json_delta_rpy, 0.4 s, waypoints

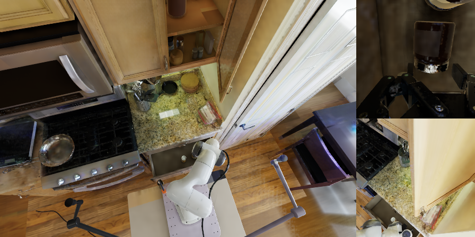R 363 -330 -363, 1 -1 -100, 100 4 1, 64. Camera 4 59 1400, 42 -11 -90, -25 -97 0

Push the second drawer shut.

{"arm": {"position": {"x": -2.7, "y": 0.6, "z": 75.3}, "rotation": {"roll": -0.2, "pitch": 0.6, "yaw": -0.5}, "grip": 0.55}}
